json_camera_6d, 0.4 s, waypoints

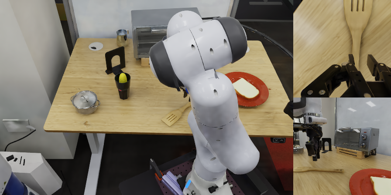R 200 -2 1219, -1 68 73, -67 -55 51, 30. Camera 969, 0 -68 -73
{"arm": {"position": [0.200, -0.002, 1.219], "rotation": [-0.747, 0.484, -0.457, -0.665, -0.550, 0.505], "gripper": 0.030}}

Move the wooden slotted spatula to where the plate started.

{"arm": {"position": [0.194, 0.043, 1.260], "rotation": [-0.740, 0.492, -0.459, -0.673, -0.541, 0.504], "gripper": 0.042}}
